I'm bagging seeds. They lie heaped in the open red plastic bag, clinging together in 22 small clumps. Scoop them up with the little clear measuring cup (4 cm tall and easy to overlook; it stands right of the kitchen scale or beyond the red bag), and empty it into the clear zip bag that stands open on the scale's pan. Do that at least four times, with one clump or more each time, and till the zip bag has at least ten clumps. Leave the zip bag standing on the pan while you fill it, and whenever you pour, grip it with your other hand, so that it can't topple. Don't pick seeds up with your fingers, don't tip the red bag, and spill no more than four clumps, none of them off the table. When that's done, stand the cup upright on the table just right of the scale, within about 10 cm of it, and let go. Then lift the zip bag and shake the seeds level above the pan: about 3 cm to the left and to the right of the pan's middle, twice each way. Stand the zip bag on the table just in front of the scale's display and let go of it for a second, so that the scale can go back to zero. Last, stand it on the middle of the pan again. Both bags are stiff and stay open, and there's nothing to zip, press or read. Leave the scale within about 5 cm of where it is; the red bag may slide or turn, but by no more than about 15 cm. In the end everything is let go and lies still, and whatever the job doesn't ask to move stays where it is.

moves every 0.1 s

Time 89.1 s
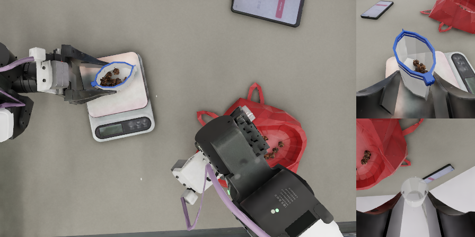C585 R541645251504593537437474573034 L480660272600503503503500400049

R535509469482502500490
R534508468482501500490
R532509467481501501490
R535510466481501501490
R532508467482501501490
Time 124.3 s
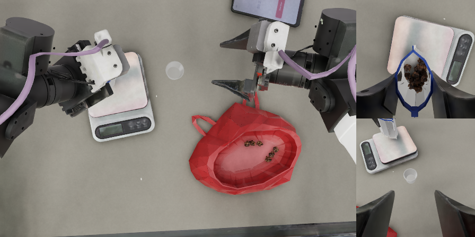C585 R527639277408534520521499598068 L473652269557578526543499410046

L524491503502503498500
L534491505502503498500
L543491507503503498500
L545494510
L533498511
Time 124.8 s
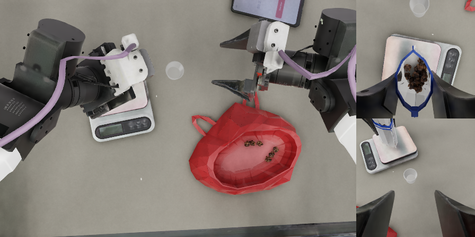C585 R527639277408534520521499598068 L484651268560576524538498408046

L523498513
L513497506503499500500
L509496498503500500500
L508498483503503500500
L506499468503505500500
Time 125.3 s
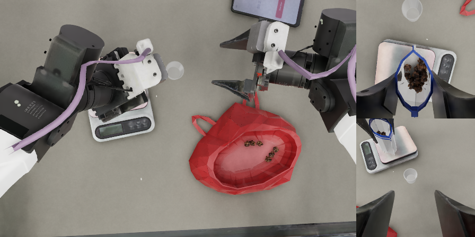C585 R527640277408534520521499598068 L487653267559577522538497408046

L504495465504506499500
L505487467506507497500
L506485470507507496500
L506489472507506497500
L507493467505507497500
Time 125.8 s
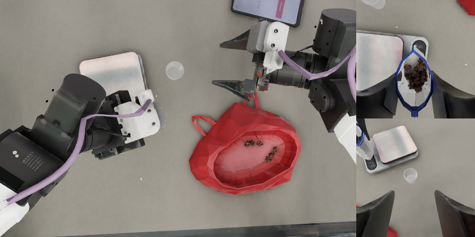C585 R527640277408534520521499598068 L487654248560578516530496405046

L507494465505508498500
L506494468505507498500
L505496468505507498500
L505498470505506497500
L505499480504504498500
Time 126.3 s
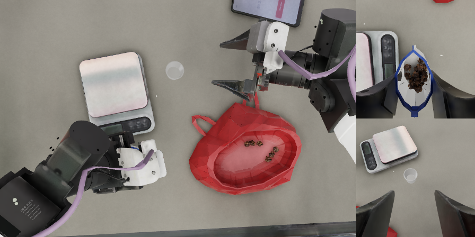C585 R527640277408534520521499598068 L487656231562578510520497402046

L506504493504502498500
L507509505505500498500
L506515508505499498500
L506518508504499499500
L507514509503500499500
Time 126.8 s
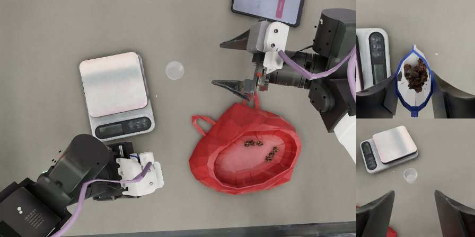C585 R527640277408534520521499598068 L487660229563577511519498402046

L508512510503500499500
L507511509503500499500
L506509508503500499500
L506509507
L506509507
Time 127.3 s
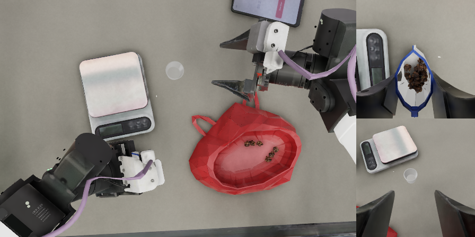C585 R527640277408534520521499598068 L487664229563577511519498402046

L505508507
L505508506
L505508506
L505506507
L504505506
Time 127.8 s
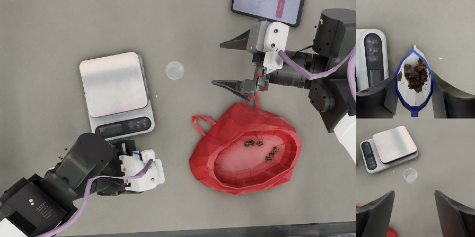C585 R527640277408534520521499598068 L487666230564576512519499402046

L504503506
L504503506
L504503506
L504503506
L503503505
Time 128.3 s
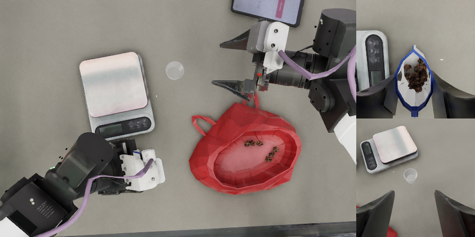C585 R527640277408534520521499598068 L488666230564576512519499402046

L502503504
L501503503
L500503502
L499503502
L499503501
L499503501
L499503501
L499503501
L499503501
L499503501
L499503501
L499503500
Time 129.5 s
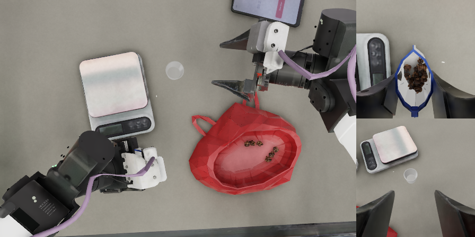C585 R527640277408534520521499598068 L489666231565575512519500402046

L499503500500500502532
L498503500500500502532
L499501500500500501526
L500496500
L501494500
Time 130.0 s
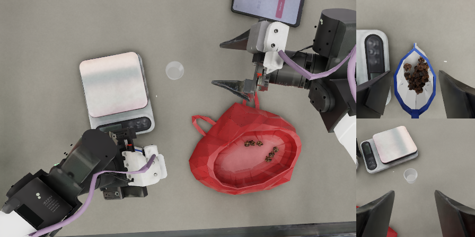C585 R527640277408534520521499598068 L488668231563577512520499402077

L501494500
L501494500
L501494500
L501494499
L501496499
L500498499
L500501498
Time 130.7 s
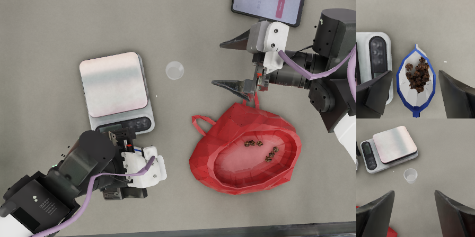C585 R527640277408534520521499598068 L488666232564576514520501402077

L500502498
L500501498
L500501498
L500501498
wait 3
L500501500500500500494
L500501500500500500494
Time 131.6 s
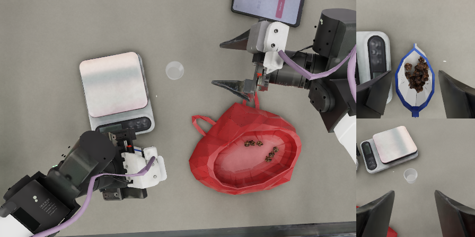C585 R527640277408534520521499598068 L488666231563576513520501402074

L501500500500500500488
L500501500500500500488
L500500500500500500488
L500501500500500500488
L500501500500500500488
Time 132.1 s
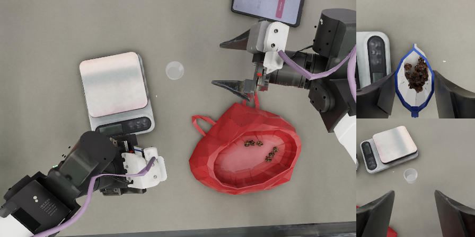C585 R527640277408534520521499598068 L488666231563576513520501402057

L500501500500500500488
L500500500500500500488
L500501500500500500488
L500501500500500500488
L500500500500500500494
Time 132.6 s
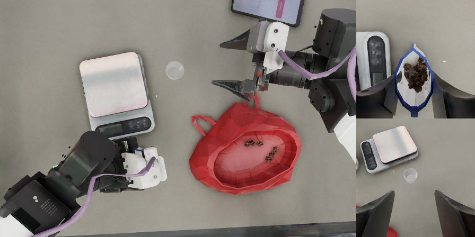C585 R527640277408534520521499598068 L488666231563576513520500402046

L500500500500500500494
L500495500500500500494
L500489500500500500504
L500476500
L500463501
L500455509
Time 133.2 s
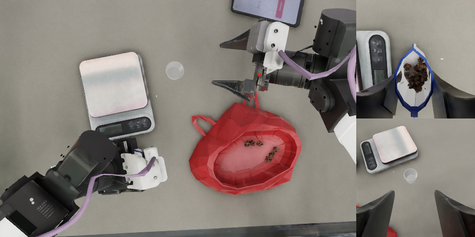C585 R527640277408534520521499598068 L488662231563577512520500402046

L499454515
L493469526
L487484535
L485494538
L486502540498500502500
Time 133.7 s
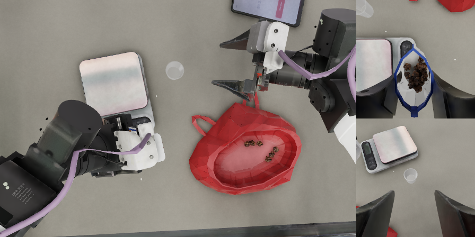C585 R527640277408534520521499598068 L487651242564575515521502402046

L488503539498502502500
L490499539
L490497543
L490498543
L490499541
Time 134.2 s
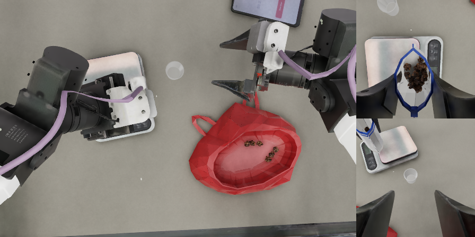C585 R527640277408534520521499598068 L484651259563576515520502402046

L490502537
L490503529
L491504523
L493503514
L495507508
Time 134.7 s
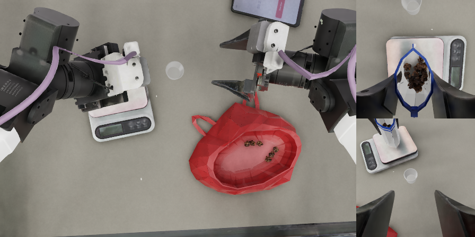C585 R527640277408534520521499598068 L481652270563576514519502402046

L496510502
L496510502
L496512502
L496514502
L496514502
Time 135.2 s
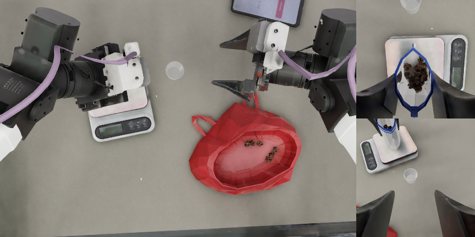C585 R527640277408534520521499598068 L481654270563576513519502402046

L496515502
L496515502
L496514502
L496513502
L496510503
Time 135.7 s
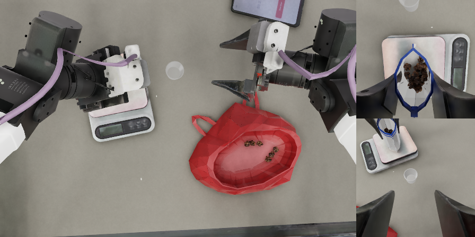C585 R527640277408534520521499598068 L481657269563576513518501402046

L496509503
L496508503
L496507502
L496508502
L496507502
L496507501
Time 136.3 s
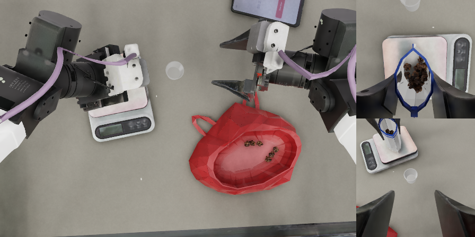C585 R527640277408534520521499598068 L481658270563576513519501402046

L497505500
hold
hold
hold
L499501500500500500528
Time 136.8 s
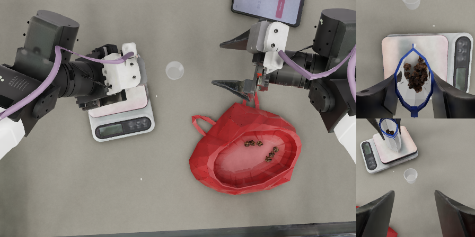C585 R527640277408534520521499598068 L481659270564576513519500402048

L499501500500500500528
L499500500500500501523
hold
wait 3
L499495501
L499491500
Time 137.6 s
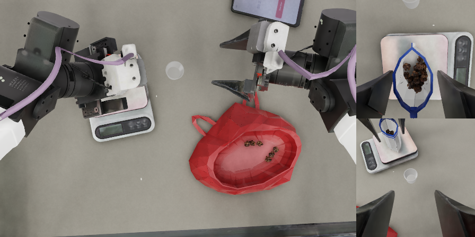C585 R527640277408534520521499598068 L480659270564576512519500402072

L497481500
L496470500
L494460500
L492453499501499499500
L488445496502499494500
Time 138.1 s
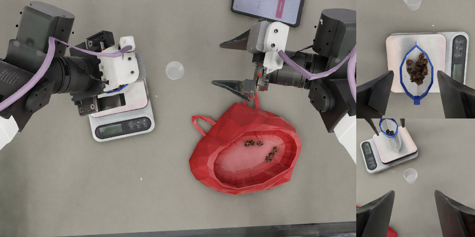C585 R527640277408534520521499598068 L479653271563577511519499402072

L485438494503499489500
L483432492504500483500
L483430492505501478500
L489441491505502479500
L495453490504503482500
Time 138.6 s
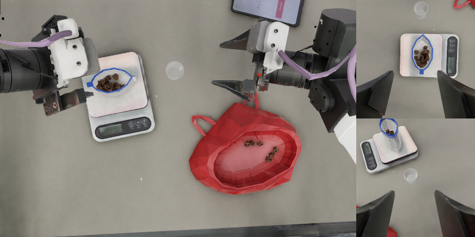C585 R527640277408534520521499598068 L472635271574565518523500403072

L502471488501504488500
L505483488500504493500
L504490489500503496500
L502491491500502497500
L502491491
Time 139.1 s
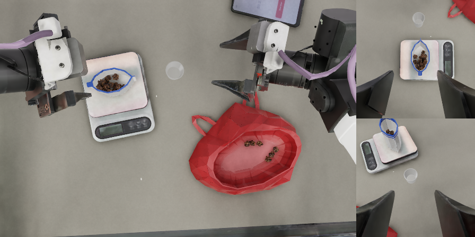C585 R527640277408534520521499598068 L472630271579559517521500402072

L501492491
L501492492
L500492494
L500495497
hold
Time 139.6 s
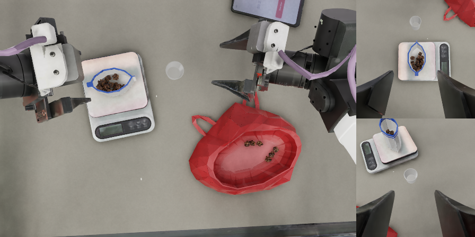C585 R527640277408534520521499598068 L472627268581557516520500402072

L500502500
L500503500
L500502501
L500502501
L500502501
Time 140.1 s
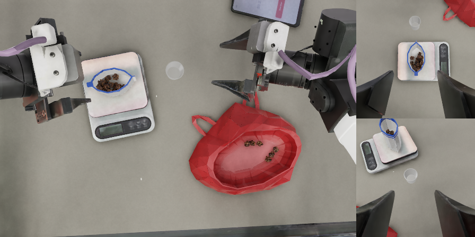C585 R527640277408534520521499598068 L472627268581557516520500402072

hold
L500502501
L500502501
hold
hold
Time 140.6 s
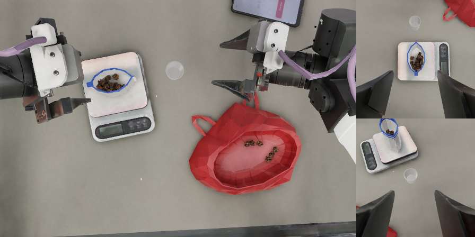C585 R527640277408534520521499598068 L472627268581557516520500402072

hold
hold
hold
hold
hold
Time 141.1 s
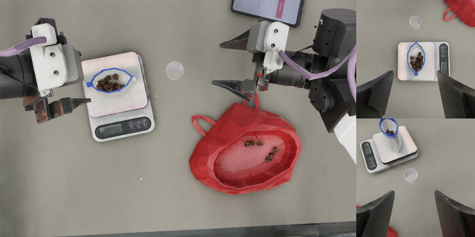C585 R527640277408534520521499598068 L472627268581557516520500402072

done
